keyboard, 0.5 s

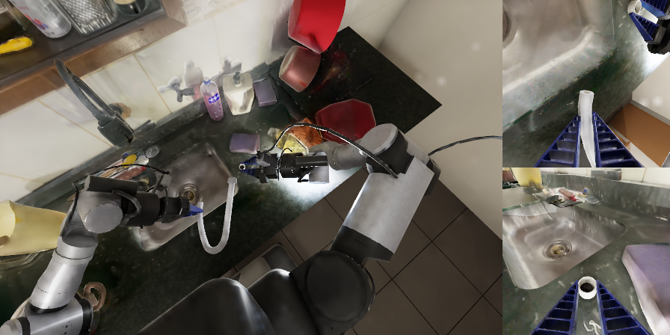R -37 740 244, -94 33 9, 10 0 100, 25. L -174 671 66, 60 79 9, 76 -60 23, 17. Camera 754, 0 95 31, 100 0 0

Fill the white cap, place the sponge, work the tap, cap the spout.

R> a10 r27 s9 i2 j2 x25 L> d19 r21 w16 k12 q24 l19 x17
